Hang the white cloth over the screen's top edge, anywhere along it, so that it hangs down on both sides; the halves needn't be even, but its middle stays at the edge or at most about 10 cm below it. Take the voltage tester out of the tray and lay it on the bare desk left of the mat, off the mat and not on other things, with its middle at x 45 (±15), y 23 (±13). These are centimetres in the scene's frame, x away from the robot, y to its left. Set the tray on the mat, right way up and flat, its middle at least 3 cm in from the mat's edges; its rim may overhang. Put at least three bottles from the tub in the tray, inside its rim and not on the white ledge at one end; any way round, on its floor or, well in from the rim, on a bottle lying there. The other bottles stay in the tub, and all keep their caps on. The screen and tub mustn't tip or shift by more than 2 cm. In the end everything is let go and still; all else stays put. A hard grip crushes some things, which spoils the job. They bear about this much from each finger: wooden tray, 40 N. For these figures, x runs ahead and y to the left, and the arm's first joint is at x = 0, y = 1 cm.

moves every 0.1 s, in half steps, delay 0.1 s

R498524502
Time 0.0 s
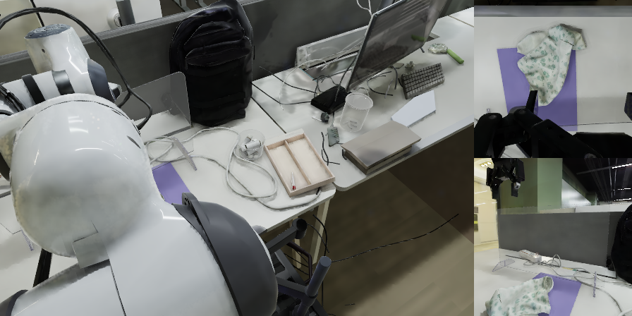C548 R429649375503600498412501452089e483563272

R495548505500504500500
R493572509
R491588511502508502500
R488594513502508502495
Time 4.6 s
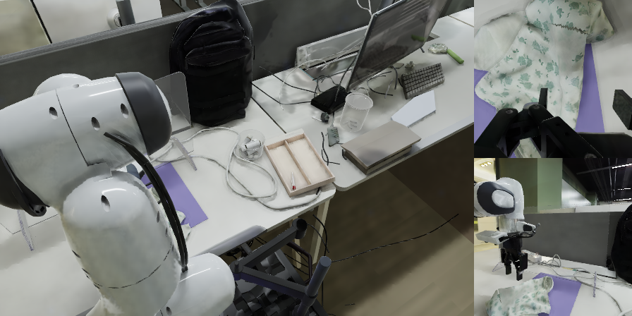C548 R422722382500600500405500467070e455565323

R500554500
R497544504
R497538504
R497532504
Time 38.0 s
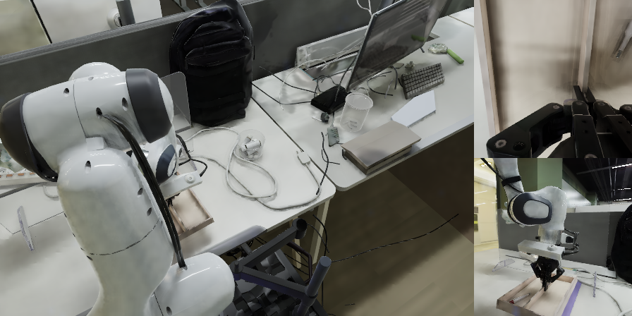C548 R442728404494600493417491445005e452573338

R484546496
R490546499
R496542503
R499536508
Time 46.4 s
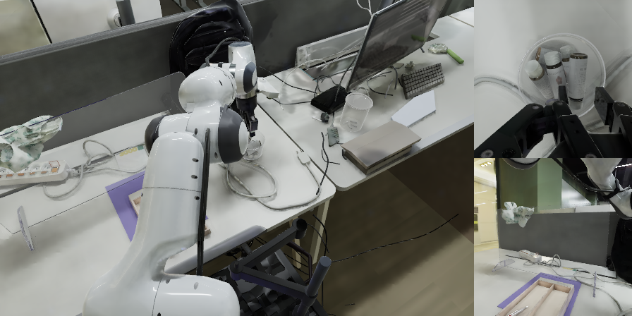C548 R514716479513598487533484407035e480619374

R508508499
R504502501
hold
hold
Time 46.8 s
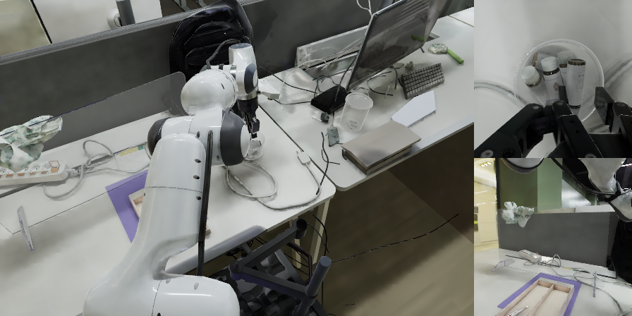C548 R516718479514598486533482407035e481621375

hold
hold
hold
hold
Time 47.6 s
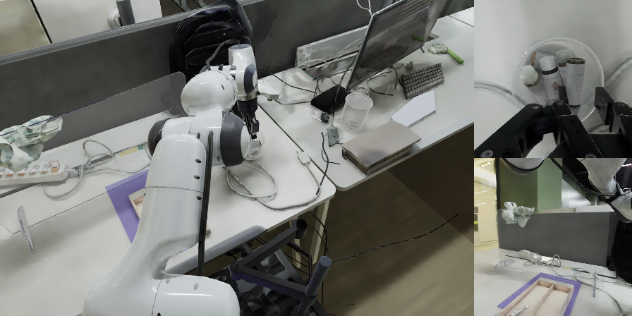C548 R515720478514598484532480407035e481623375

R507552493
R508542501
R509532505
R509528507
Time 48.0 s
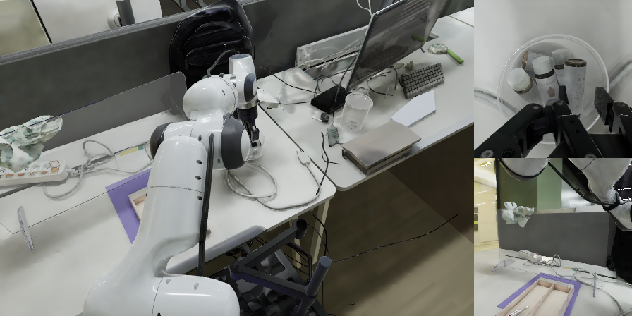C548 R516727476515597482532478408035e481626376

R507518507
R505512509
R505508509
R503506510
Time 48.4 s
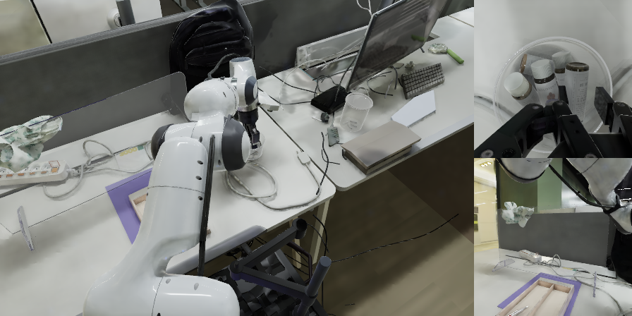C548 R516729475515597482532478408035e481627376

R503504508
R503504508
R503504506504498501466
R502504502502498500466
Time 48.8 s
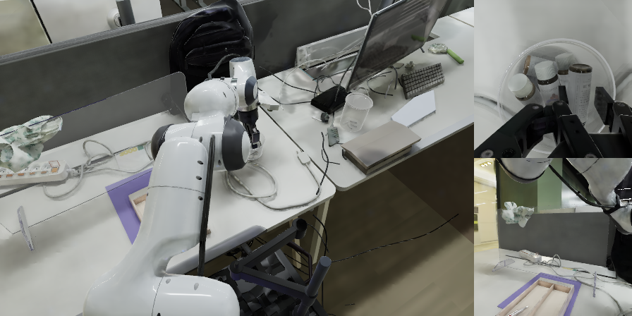C548 R517729477515598484532480408032e481627376

R502504498500498500469
R501502496500498500478
R501502496500500500478
R499502496500500500479
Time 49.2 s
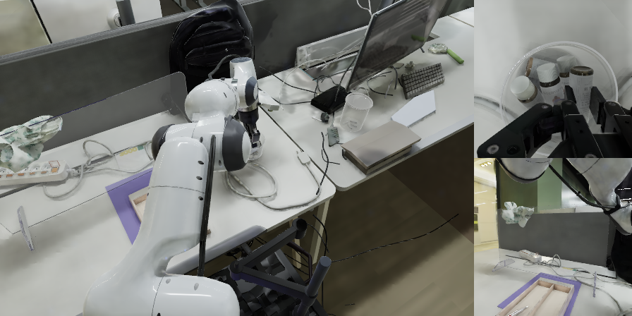C548 R517730477515598485532480407022e482627376

R499502496
R499502496
R499502496
R499502496
R500492500
R503482504
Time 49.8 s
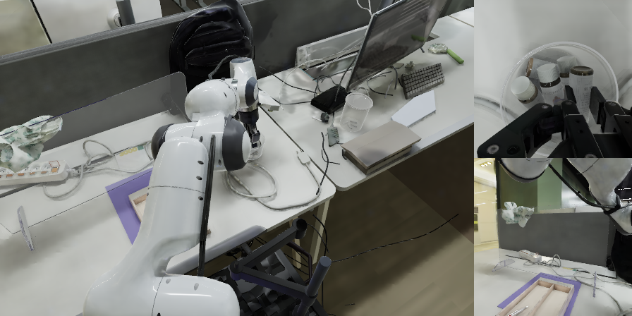C548 R517730477515598485532481407022e482626376

R505474509
R506464513
R508456517
R508448519
R508436519
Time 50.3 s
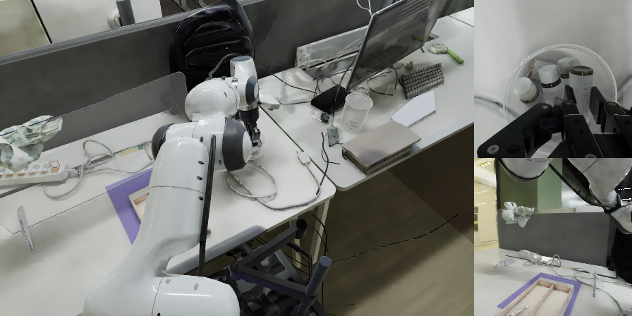C548 R517727478515598485532481407022e482626376

R508430519
R506442515
R505458511
R503472506
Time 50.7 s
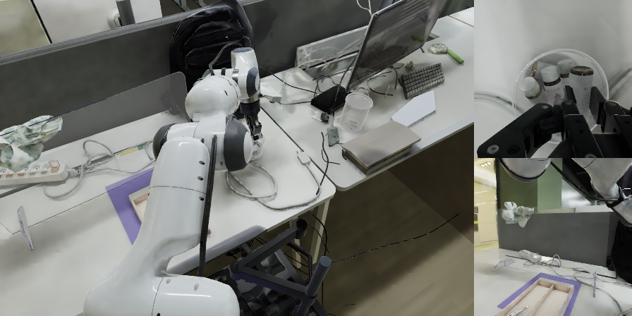C548 R518721480515598486532481407022e482626376

R501480504
R501482504
R501482508
R500484514
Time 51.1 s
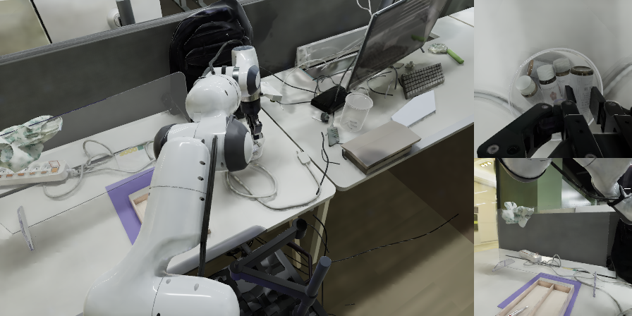C548 R518720478515597483532479408022e483627376

R500484518
R500486518
R500490512
R499494508
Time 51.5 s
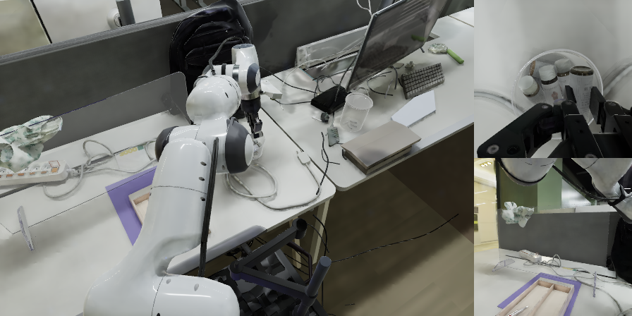C548 R518719480515598484532480408022e483629376

hold
hold
hold
hold
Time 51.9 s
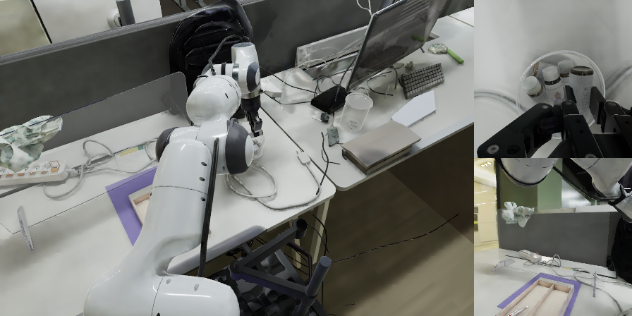C548 R518718481515598485532480407022e483629376

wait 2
R485500476500508500490
R472500452502516500490
R457498430504524501490
R443490408504530501490
R433482392504534501490
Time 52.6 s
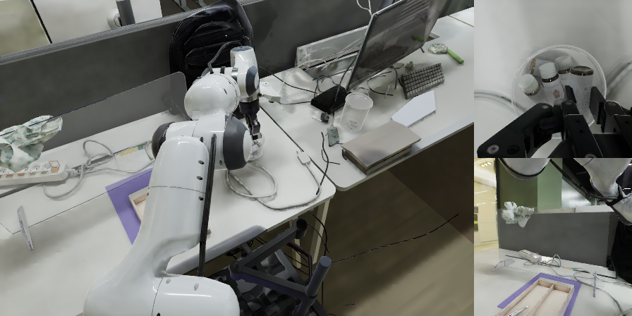C548 R515721477514598485526482405022e481621374

R429480382506538503490
R429480378506540503490
R429482376508540503490
R429484380508540503490
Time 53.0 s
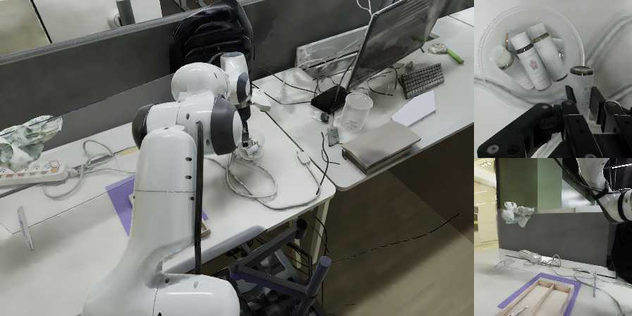C548 R507720468513598484513483402022e476607370

R428486384510542503490
R428488388510542503490
R427488394510542503490
R427488398510542501490
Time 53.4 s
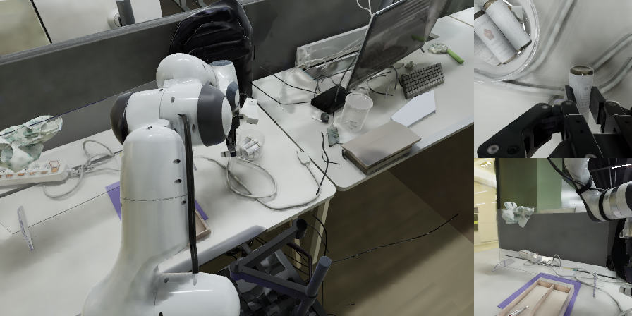C548 R495721454510598485496485401022e471594363

R426488404510544501490
R423488407512544502490
R423488413512542502490
R422490415512542502490
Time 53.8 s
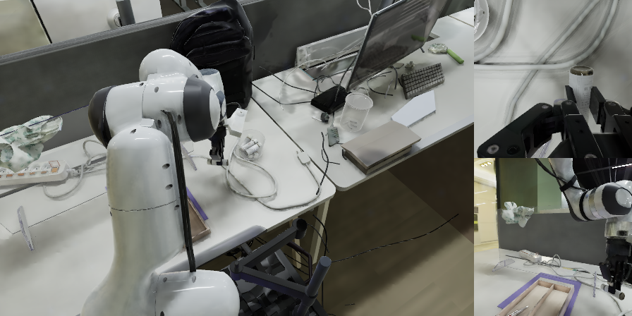C548 R482722445508599486480488403022e466587358

R424490419512542504490
R424490421512544504490
R425490424512544504490
R425490426510544501490
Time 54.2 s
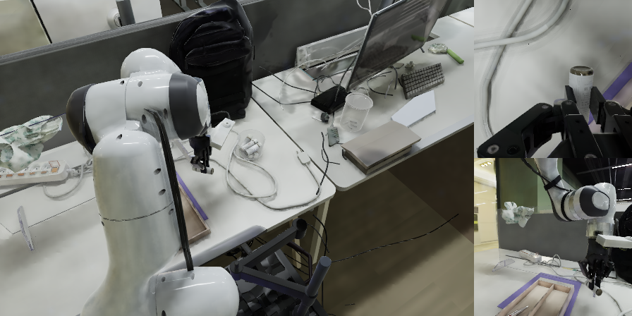C548 R469723437506599488464491407022e461582353

R425492426510542501490
R425492428510542501490
R427492428512542504490
R429492428512544504490
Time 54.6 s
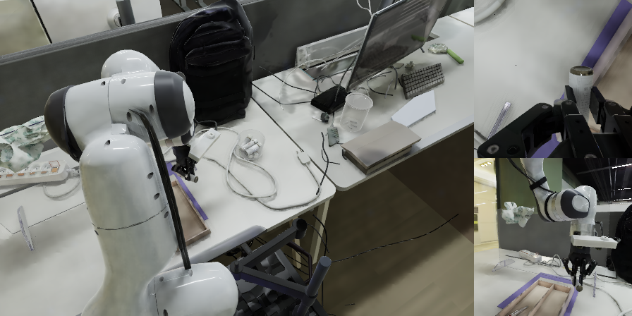C548 R455724429505599490450494413022e457579348

R431492428512544504490
R431490428510544503490
R428490430510544503490
R428490430510544503490
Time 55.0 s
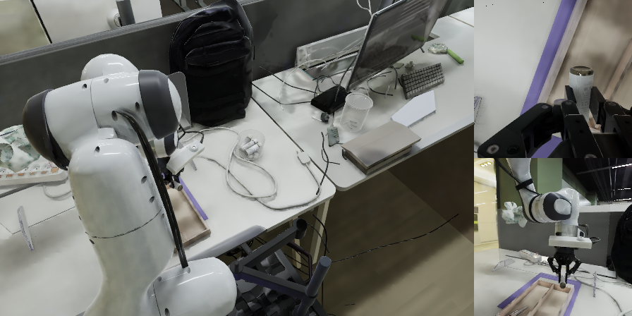C548 R443725422503600493437497423022e452577344

R428492432512542504490
R430500432512544504490
R434506433512546504490
R460502448508538503490
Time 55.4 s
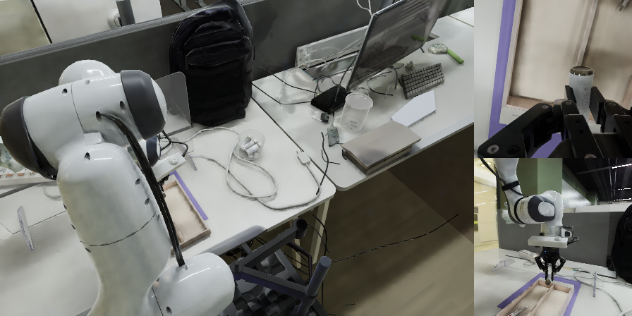C548 R431726415503600496426499432022e448576341

R475516456506528503490
R488526468505522505490
R497528475505520505490
R505538480504516503490
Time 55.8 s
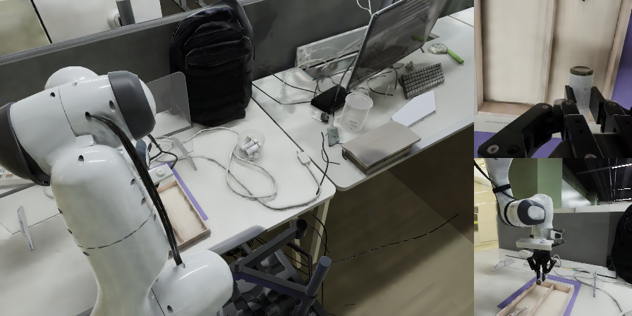C548 R424728410502600497421500439022e445576339

R510540485504514501490
R511538489504514501490
R513534494504514503490
R511526495504512503490
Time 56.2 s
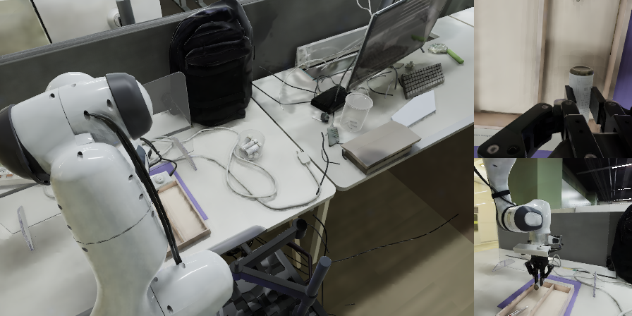C548 R423734408502600497420500440022e443578342

R512520500504512503490
R512518502504512503490
R514518504504512503490
R514520504504510503490
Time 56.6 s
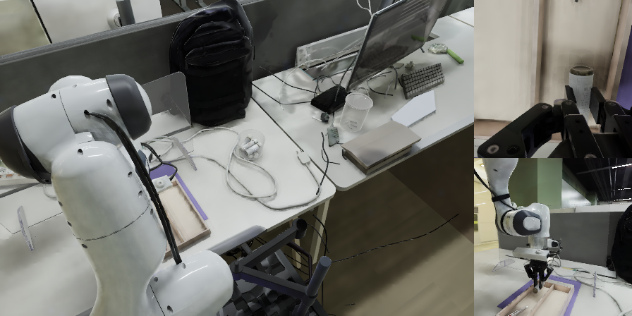C548 R423737408502600497419500441022e442580344

R514516504504510503490
R514512504504510503490
R514506504504510503490
R514502504504510503490
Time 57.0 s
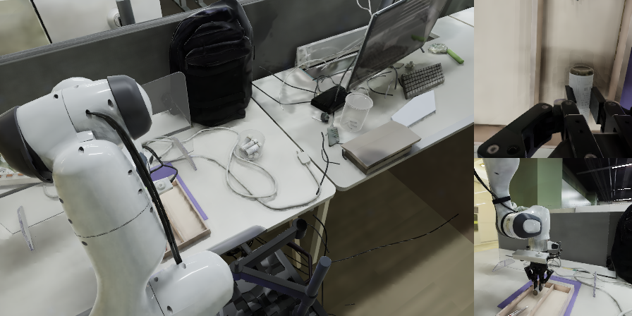C548 R423739408502600497419500441022e442581345

R514500502504508501490
R514500502504508501490
R514500500504508501490
R514500498
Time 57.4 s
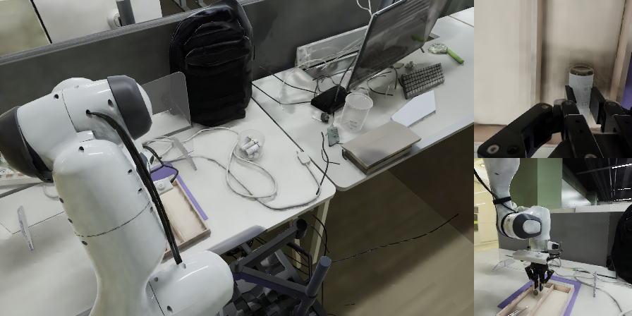C548 R423739409501600498417500444022e442582345

R513500496
R509498495
R503498494
R499496496
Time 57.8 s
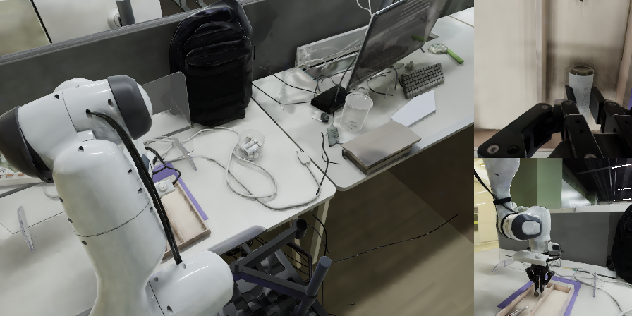C548 R425740409501600499416500445022e442582345

R499496496
R499496496
R499496496
R499496496
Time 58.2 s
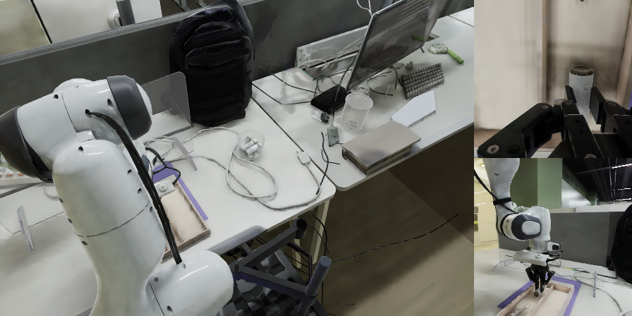C548 R425740409501600499416501445022e441582345

R499496496
R498496498
R500496498
hold
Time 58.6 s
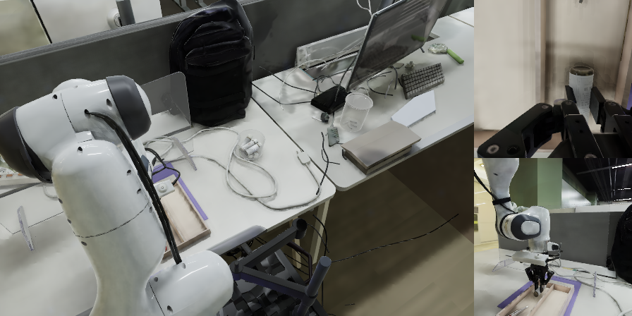C548 R425740408501600499417501445022e441582345

hold
hold
hold
hold
hold
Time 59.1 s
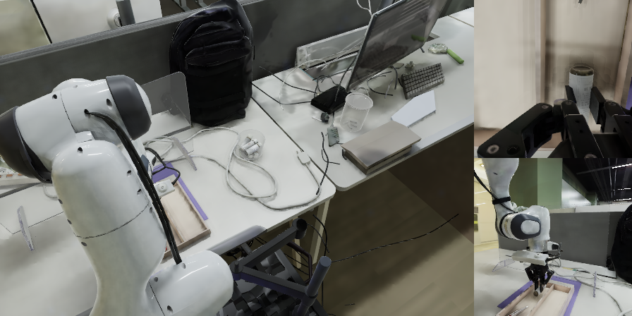C548 R425739408501600499417501445022e442581345

hold
R500502500498500500514
R500502500498500500513
R500500500498500500513
R500502500498500500506
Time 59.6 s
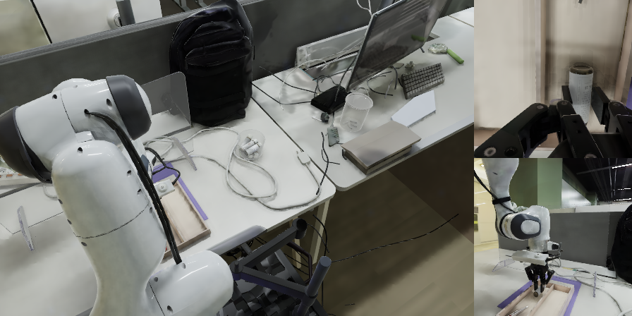C548 R425739408501600499417501445035e442581344

hold
hold
hold
hold
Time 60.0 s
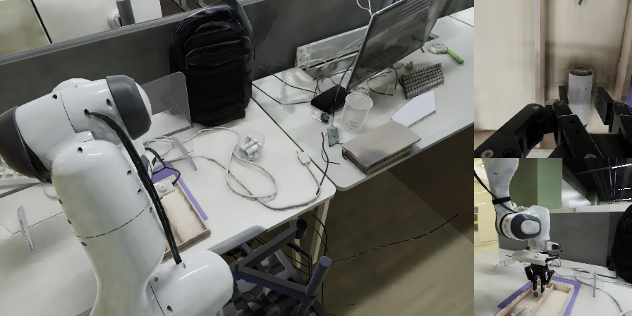C548 R425739408501600499417500445035e442581344

hold
R499500504
R499500504
R501458504
R503416506
R523400521502506502492
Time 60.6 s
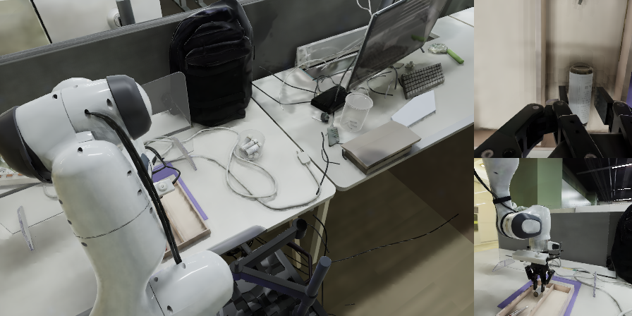C548 R425737409501600498416500445035e443579343

R542396534501510506492
R561424542501516506495
R575456544499518506500
R578480549499518506500
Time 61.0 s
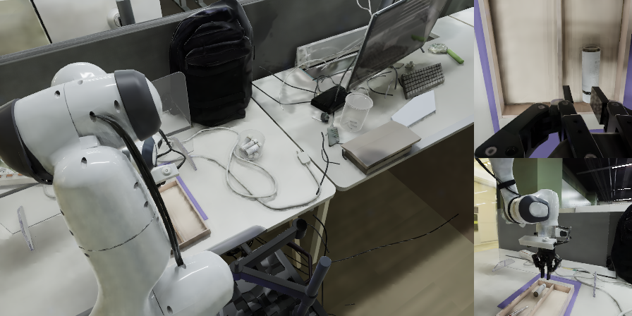C548 R432723416497600499412497452027e449574338

R574494554499518508500
R567498557499518508500
R564500563499516508500
R564504565499516508500
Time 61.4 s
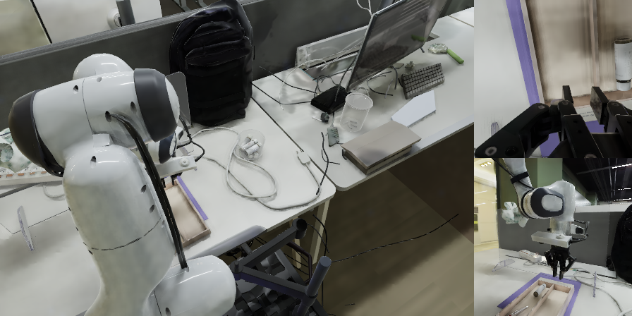C548 R444719423493600499408493462027e455573340

R564508569499518508500
R566512569499518508500
R567512571499518508500
R567512571499518508500
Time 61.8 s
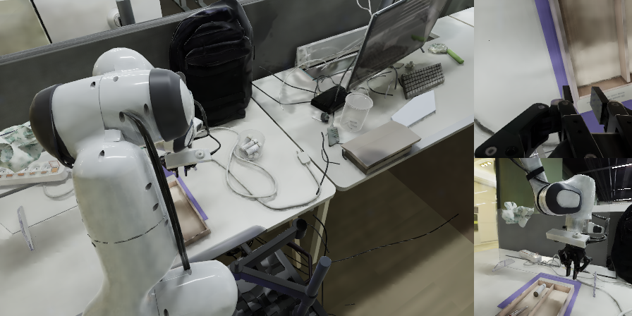C548 R455717432488599500405489473027e459575344

R567512571499518508500
R567514571499518508500
R569514572499518508500
R569514574499518508500
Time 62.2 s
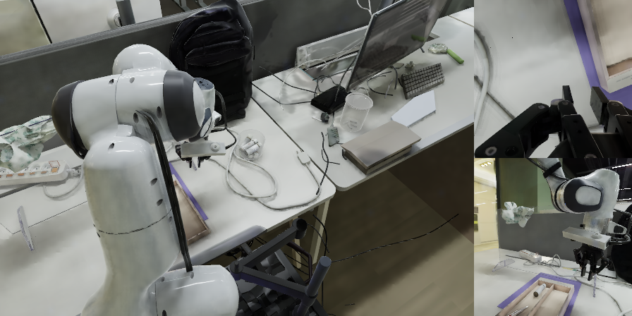C548 R465716441484599501403484483027e463578348

R569514574499518508500
R569516576499518508500
R569516576499518508500
R571518576499518508500
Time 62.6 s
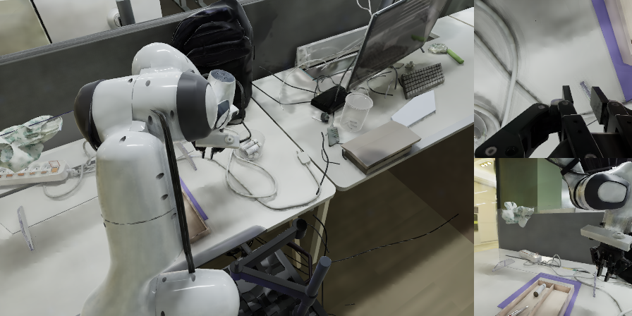C548 R476714450479598503402479493027e468582353

R571520576499520508500
R571522576499520508500
R571524576499522508500
R571526578497522508500
